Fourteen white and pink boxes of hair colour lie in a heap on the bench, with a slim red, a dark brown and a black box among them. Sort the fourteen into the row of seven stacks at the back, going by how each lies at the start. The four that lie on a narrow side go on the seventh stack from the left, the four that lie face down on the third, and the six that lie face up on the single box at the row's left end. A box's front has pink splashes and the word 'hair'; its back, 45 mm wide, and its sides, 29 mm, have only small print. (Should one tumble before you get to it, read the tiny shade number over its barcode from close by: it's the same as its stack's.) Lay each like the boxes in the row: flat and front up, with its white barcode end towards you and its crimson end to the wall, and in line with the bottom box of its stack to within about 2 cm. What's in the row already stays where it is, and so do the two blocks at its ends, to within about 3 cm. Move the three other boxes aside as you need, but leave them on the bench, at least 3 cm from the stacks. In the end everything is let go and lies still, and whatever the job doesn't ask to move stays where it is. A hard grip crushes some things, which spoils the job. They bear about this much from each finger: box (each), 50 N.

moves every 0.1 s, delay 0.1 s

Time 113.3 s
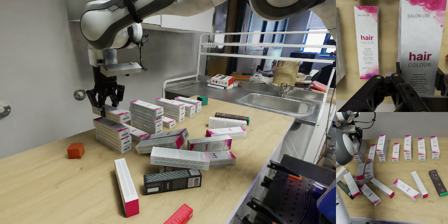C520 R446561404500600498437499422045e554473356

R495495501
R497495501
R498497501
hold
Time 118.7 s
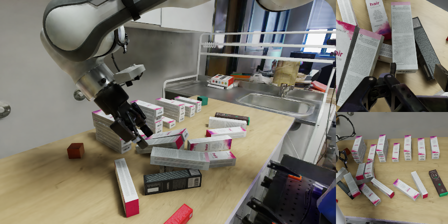C520 R488563358563578494488501401060e554468344

R508504510501496499500
R502499511502497500500
R500497511502497501500
R499498511503497501500
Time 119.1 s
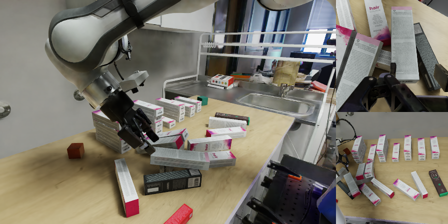C520 R491565358565576494490500401060e555468344

R499499511502497501500
R499499509
R499500506
R499500504
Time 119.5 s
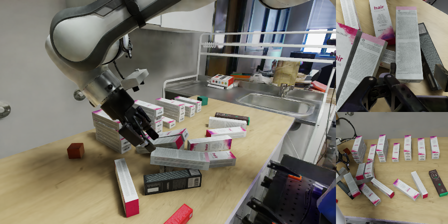C520 R491565360565576496492502400060e555467344

hold
hold
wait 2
R501506499500500500507
R503511499499500500507
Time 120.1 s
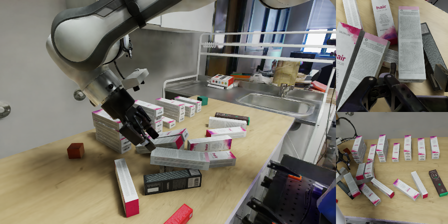C520 R491565361564576496492502400061e555467344

R506516499499500500505
R509519499
R511520499
R513518498
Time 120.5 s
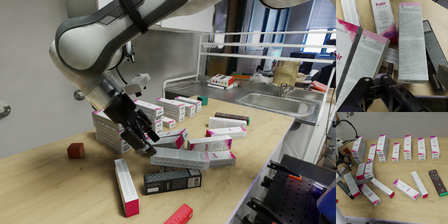C520 R493569361564577497493502400067e555467344

R513516498
R514513498
R513510499
R512507499
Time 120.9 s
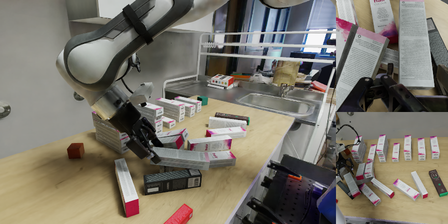C520 R496575360565576497493501400067e555467344

R509504499
R507502499
R504500500499501500460
R503499500499501500460
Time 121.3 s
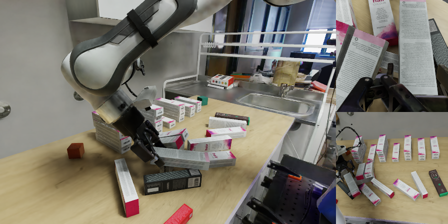C520 R498577360565576496493501400066e556466344

R502499500499501500460
R502499500499501500460
R502499500499501500460
R501499500499501500460
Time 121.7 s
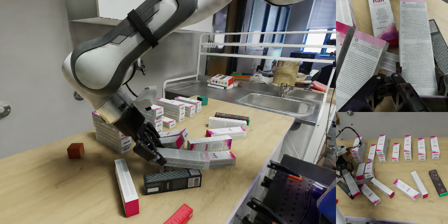C520 R498577360565576496493501400045e556466344

R501499499499501500460
R500499498
R500499497
R500499496
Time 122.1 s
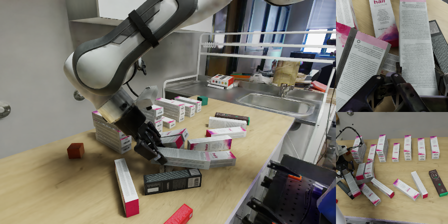C520 R499577361565576496492501400045e557465344

R500499497
R500493498
R500488499
R501472499499499502490
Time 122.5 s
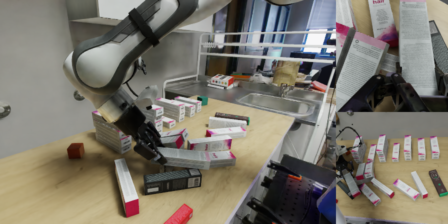C520 R498576361564576496493501400045e557465344

R504458498498498503490
R512442497493492511490
R519432497489487519490
R530432502486483527490
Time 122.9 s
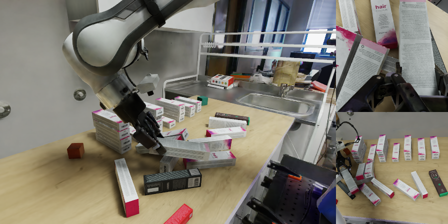C520 R498566360560580496497497400045e564458344

R539435505483481532490
R551448519481479536490
R559461530479477539490
R558475543479476541490
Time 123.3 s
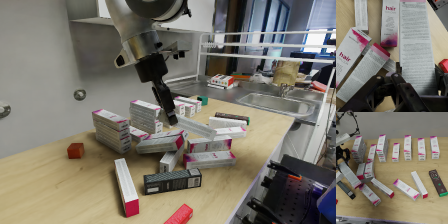C520 R505547364534594490521482404045e590442342

R554483550479476542490
R541487555479476542490
R528489556480476541490
R515491560481476540490
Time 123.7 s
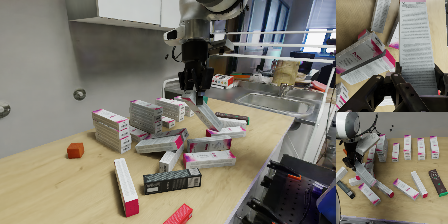C520 R521541380499596472551476418045e617436339

R506493564482477539490
R500503563484478536490
R496512562484479532490
R489527552488482525490
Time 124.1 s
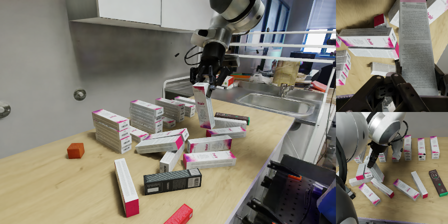C520 R527539396470582451575488435045e619437344

R484541543491485518490
R483541530495489510490
R484535520497492505490
R486519515499495502490
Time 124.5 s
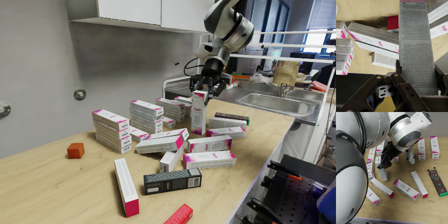C520 R527550405462571440583498445045e604440354

R488504513499497502490
R490495511499498502490
R491491510
R492493510
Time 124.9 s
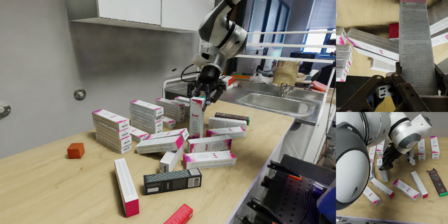C520 R526554406464570439585498447045e599442357

R492494509
R494496509
R496499507
R498502505
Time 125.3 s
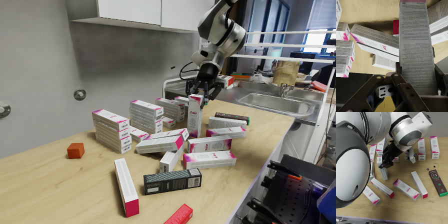C520 R524552407463569438585499448045e598442358

R499502502
hold
hold
R501498499
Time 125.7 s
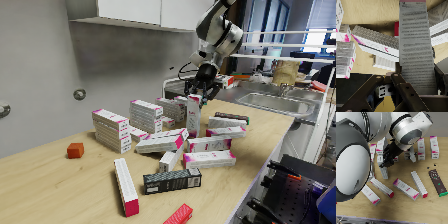C520 R524553409463569438586499448045e596443359

R501498499
R501498499
R500498498
R500498498
R500498498
R500498498
R500498498
R500499498
R500500498
R501501498
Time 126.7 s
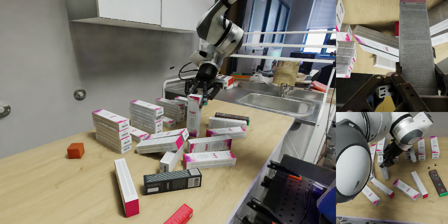C520 R524552409463569438585499448045e596443359

R501501498
R501501498
R500505499
R499510501
R498514502500500501490
R497518503
R497520504
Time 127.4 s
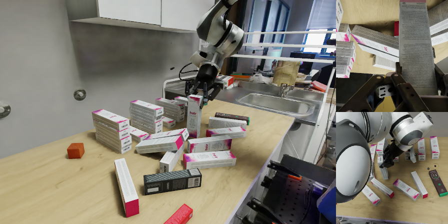C520 R524553408463569438586499448045e596443359

R498522505
R498519506
R497517507
R497513507
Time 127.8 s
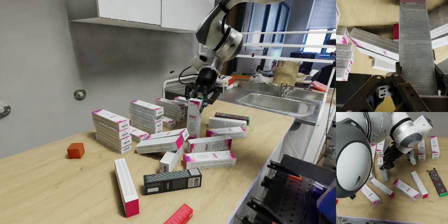C520 R524556407463568437586499449045e594444360

R497510507
R497509507502501500520
R497508507502501500520
R497508507502501500520
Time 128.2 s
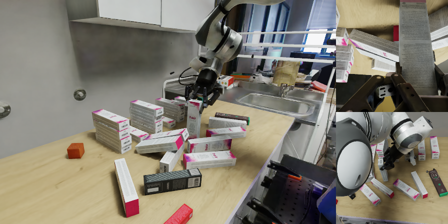C520 R524557408463568437586499449048e594445361

R498508506501500500513
R499507504501500500505
R500505504
R500502503
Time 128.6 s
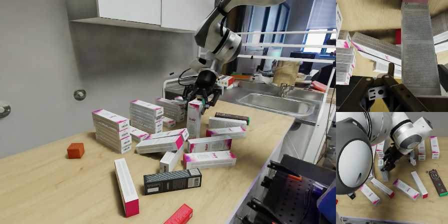C520 R523559408463569438585500448065e593445361

R500499502
R499498501
R499498501
R499498500
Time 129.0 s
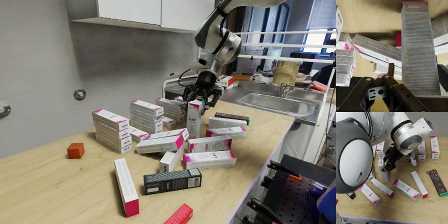C520 R523560409462569438585500448065e593445361

hold
R502497502503500498523
R503496503506500495523
R504494504517500488520
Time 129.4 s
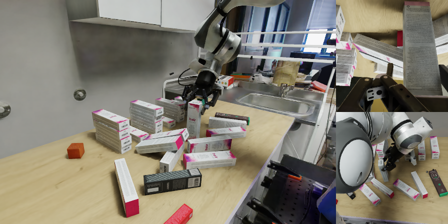C520 R523560410462570439585501448072e593445361

R506492502527500482511
R504488495536500477500
R503486487540500475500
R504487481540500476500
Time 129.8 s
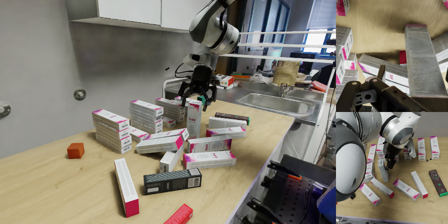C520 R523560415478589460586498449088e597442355

R505491480539501478500
R507497483539501480500
R507502486538501480500
R506506488540501479500
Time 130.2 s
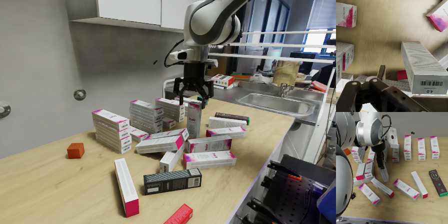C520 R522557412503600500586497449088e605438346

R504508490541501478500
R504511494543500477500
R505513497544501475500
R504513503540501477500
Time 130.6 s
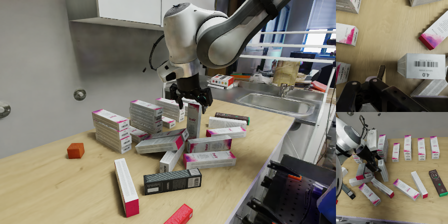C520 R524559408526588540586498448088e601438343

R501511508537501480500
R498507513528501485500
R498504515521500490500
R497500513514500494500
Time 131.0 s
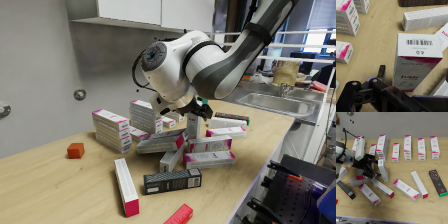C520 R526564408541564565585498448088e588442343

R498495511509500497500
R498492507507500499500
R498491505506499500500
R498491504505499500500
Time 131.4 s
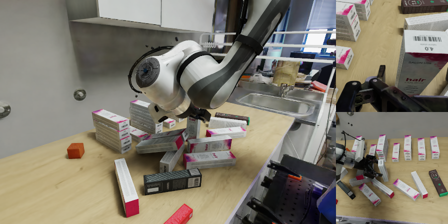C520 R526566410544559568585498447088e583445343

R499492504505499500500
R499494502504499500500
R500496501
R500498501
